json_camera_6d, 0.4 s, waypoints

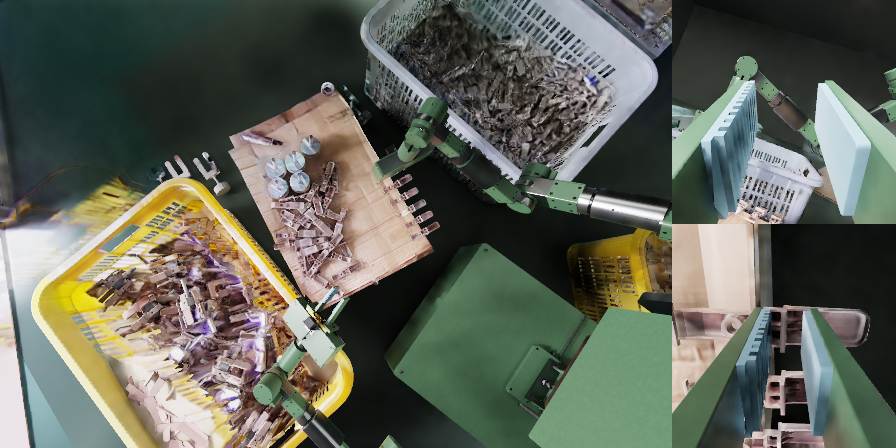R 175 -162 995, -1 9 100, 88 -48 5, 15. L 5 167 760, 53 -78 -34, 65 63 -43, 28. Camera 1309, 0 -13 -99
{"right": {"position": [0.175, -0.162, 0.995], "rotation": [-0.480, -0.874, 0.075, 0.877, -0.478, 0.048], "gripper": 0.015}, "left": {"position": [0.005, 0.167, 0.760], "rotation": [-0.551, -0.007, -0.835, 0.645, 0.631, -0.431], "gripper": 0.028}}

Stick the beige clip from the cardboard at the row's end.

{"right": {"position": [0.185, -0.170, 0.935], "rotation": [-0.486, -0.871, 0.075, 0.874, -0.484, 0.047], "gripper": 0.045}, "left": {"position": [0.006, 0.166, 0.760], "rotation": [-0.546, -0.011, -0.838, 0.648, 0.629, -0.430], "gripper": 0.028}}
